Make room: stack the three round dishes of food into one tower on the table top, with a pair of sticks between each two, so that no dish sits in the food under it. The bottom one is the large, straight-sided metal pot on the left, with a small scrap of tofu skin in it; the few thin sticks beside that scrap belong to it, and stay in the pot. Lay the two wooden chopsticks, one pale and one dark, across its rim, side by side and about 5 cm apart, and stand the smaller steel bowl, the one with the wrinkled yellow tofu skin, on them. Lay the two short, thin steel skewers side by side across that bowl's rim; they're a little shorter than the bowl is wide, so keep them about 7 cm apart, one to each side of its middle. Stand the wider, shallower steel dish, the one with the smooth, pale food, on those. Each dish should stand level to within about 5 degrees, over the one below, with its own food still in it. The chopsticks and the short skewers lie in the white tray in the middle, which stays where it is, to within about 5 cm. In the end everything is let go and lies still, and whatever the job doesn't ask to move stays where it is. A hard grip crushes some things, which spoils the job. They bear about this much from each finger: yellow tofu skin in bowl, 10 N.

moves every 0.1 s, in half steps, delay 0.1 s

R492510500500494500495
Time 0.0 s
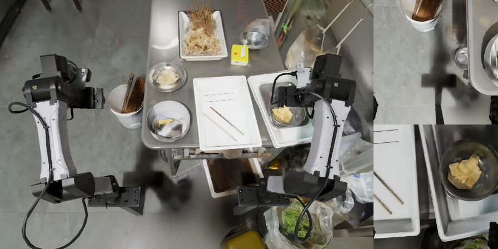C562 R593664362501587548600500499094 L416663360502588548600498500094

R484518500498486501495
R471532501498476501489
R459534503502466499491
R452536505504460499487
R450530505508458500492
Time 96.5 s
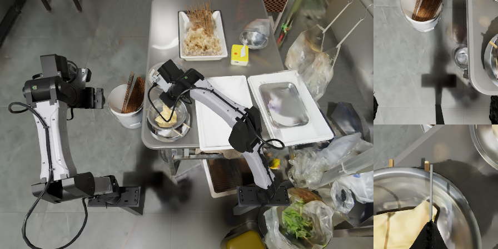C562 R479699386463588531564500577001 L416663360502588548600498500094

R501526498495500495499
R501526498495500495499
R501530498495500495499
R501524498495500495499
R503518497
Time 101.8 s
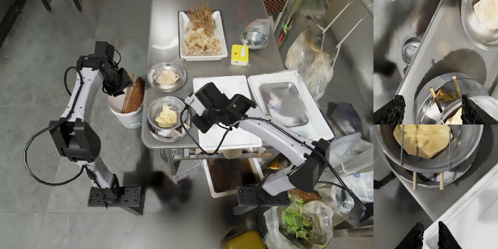C562 R511684350459585533563501578015 L440689394523591535579462547048

R555478444505502503500 L544548555502476475494
R564486437 L547560558499476473500
R556482446 L549574559499474471495
R546484457 L548576564501474471495
R538492465 L548576564502472470500
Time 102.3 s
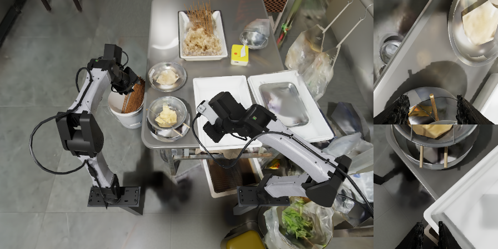C562 R520681341458584534563500578015 L447699402529588539566453558039

R528498474 L538554550502480477500
R521496484 L535550545503482479500
R514494492 L529544540506484482500
R513494494505504503500 L530550535504486482500
R511494495505504503500 L529554532500488485500
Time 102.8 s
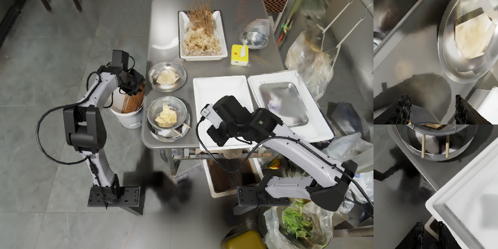C562 R522682339459585533563500578015 L451706409532584544555446564039

R511494495505504503500 L526548528500490485500
R507490496505502503500 L520536522501492489500
R504492499 L517532516501494489500
L516532514500496492500
L518536514498496492500
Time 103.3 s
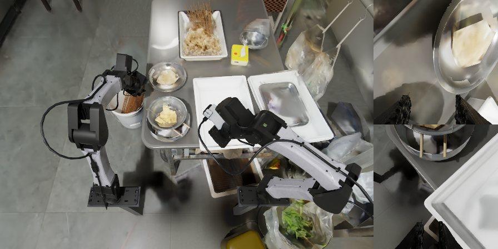C562 R523680338458584535564499577015 L453711413534581548547441566039

L520540511498496492500
L519542509498496492500
L517540508498498492500
L514532507497498495500
L512526505
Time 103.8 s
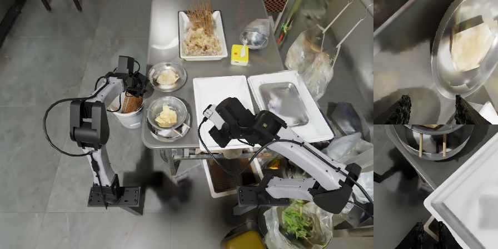C562 R523681338459584535564499577015 L454714414535580549544440566039

L511524501
L511522501
L511522501
L511522501
L508520500
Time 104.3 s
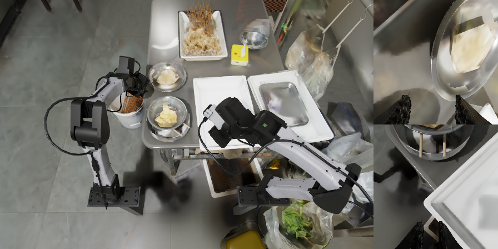C562 R523681338459584535564499577015 L455715415535580549544440567039

L506514498
L504506499
hold
hold
hold
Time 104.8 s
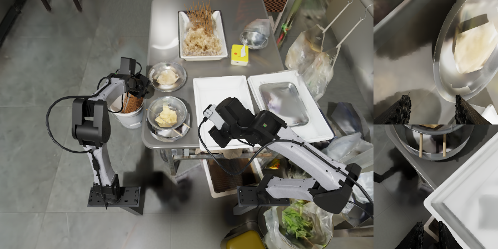C562 R523681338459584535564499577015 L456717415536580548543440567039

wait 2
L504514507502500499500
L508526514
L512536524506500498500
L515540527506500498500
L514532529510498499500
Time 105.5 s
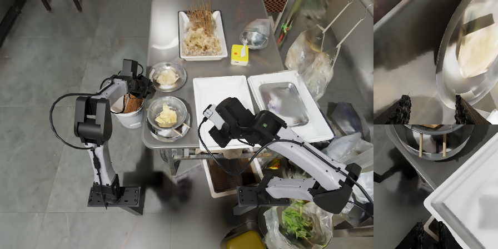C562 R523681338459584535564499577015 L458723417536580548543440567039

L513524532512498499500
L511518532512498499500
L508514531510498499500
L504506524508498500500
L504502522509498502500
